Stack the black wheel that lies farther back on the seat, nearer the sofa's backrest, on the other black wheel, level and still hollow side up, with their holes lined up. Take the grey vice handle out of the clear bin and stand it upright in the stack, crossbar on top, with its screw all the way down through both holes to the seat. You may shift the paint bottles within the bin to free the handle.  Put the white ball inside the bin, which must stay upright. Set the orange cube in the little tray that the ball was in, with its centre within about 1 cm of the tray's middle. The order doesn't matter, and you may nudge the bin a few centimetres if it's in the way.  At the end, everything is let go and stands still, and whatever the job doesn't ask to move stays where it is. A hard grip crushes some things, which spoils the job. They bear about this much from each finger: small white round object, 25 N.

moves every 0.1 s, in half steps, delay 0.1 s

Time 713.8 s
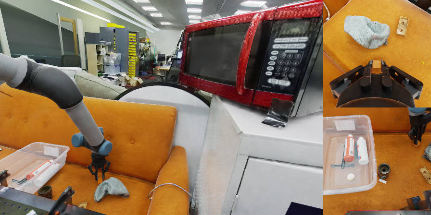C521 R422694440516590460412495453023

R486418433503516497490
R486418416505518497490
R485418403505520497490
R490436425505516497490
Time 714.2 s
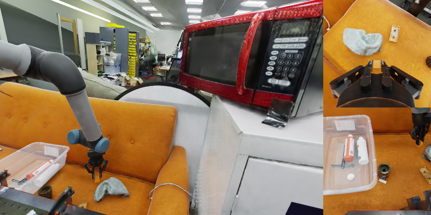C521 R420685431515590460409497458023

R492454451502512499490
R496470474502508499490
R498482491
R502488500
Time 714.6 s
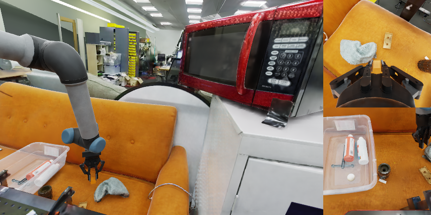C521 R419680424514591460407497463023

R503490505
R503492505
R503494505
R501498504
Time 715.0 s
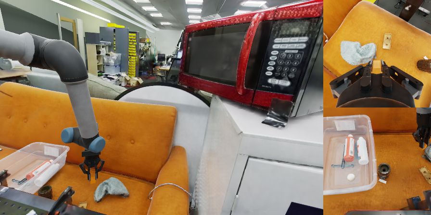C521 R419679424513591460407498463023

hold
hold
hold
hold
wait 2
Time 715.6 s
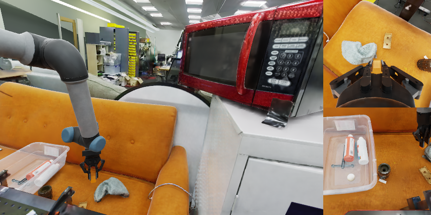C521 R420679425514591461407498464023

R499502498
R497502495
R497502495
R497502495
R495512462500504500490
R486530389500516498490
R474542323503528497490
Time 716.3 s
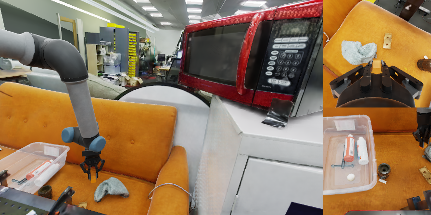C521 R419680423513591461407498464023

R468540307503532497490
R473530343503526497490
R479516394502518499490
R488508441500510500490
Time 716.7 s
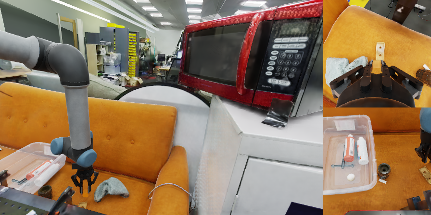C521 R416684402510591460403500475023

R493504469
R498502485
R500500492
hold
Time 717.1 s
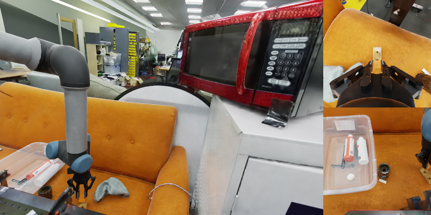C521 R415685399509591460403500477023

hold
hold
hold
hold
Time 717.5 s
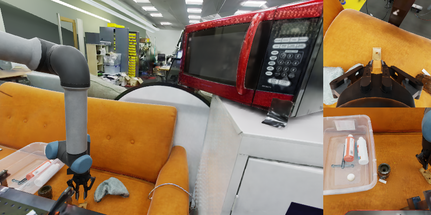C521 R415685398509591460403499477023

hold
hold
hold
hold
hold
hold
R501500504
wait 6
R503504488
R505510479
R506514468
